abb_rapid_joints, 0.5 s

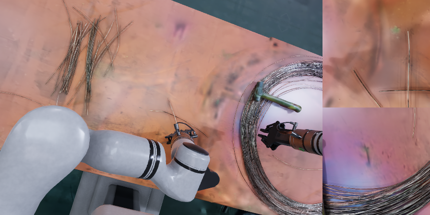R joints 37 77 -106 -66 -114 -90 291, 353 -361 105, 0 1 -100, -99 15 0, 13. L joints -89 -112 152 72 110 62 -127, 274 -90 69, 12 -16 -98, -53 82 -20, 12. Camera 295 80 709, 7 -14 -99, 28 -95 15
T_ROB_R: MoveAbsJ [36.5,76.6,-106.3,-66.5,-113.8,-90.4,291.2], vmax, fine, tool0;
T_ROB_R: g_MoveTo 12.7;
T_ROB_L: MoveAbsJ [-89.2,-112.0,152.2,72.1,109.6,62.1,-127.1], vmax, fine, tool0;
T_ROB_L: g_MoveTo 12.2;

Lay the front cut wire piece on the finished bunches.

T_ROB_R: g_MoveTo 13.2;
T_ROB_L: MoveAbsJ [-87.3,-114.4,154.6,74.4,115.4,58.9,-132.3], vmax, fine, tool0;
T_ROB_L: g_MoveTo 16.4;
